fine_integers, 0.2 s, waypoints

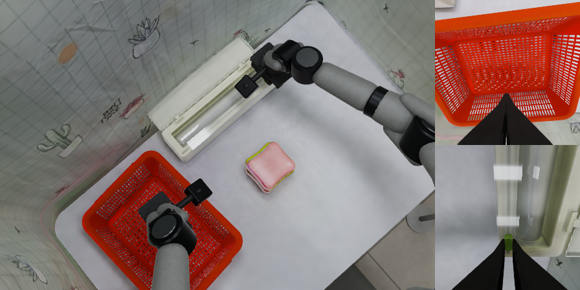R 566 -251 88, 1 1 -100, 100 2 1, 9. L 429 174 188, 0 -1 -100, -100 1 0, 0. Camera 308 138 1245, 17 -14 -97, -64 -77 0
56640,-25097,8769,21928,22464,292,938,42900,17449,18827,22089,-22220,53,0

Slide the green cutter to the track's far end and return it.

56260,-26567,8269,22015,22409,8,292,42894,17435,18816,22086,-22220,52,0
